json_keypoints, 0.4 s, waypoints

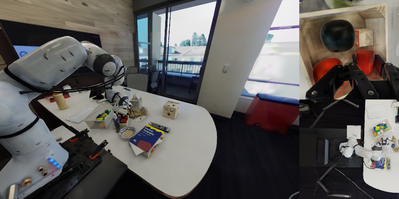R 532 134 46, -19 29 -94, -34 88 34, 38. Camera -6 -540 655, 78 45 -44, 49 -87 -1
{"arm": {"points": [554.0, 99.7, 158.9, 541.5, 108.9, 36.4, 521.6, 159.9, 56.1]}}

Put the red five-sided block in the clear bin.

{"arm": {"points": [561.4, 106.2, 146.7, 550.5, 114.7, 24.0, 530.0, 165.9, 43.3]}}
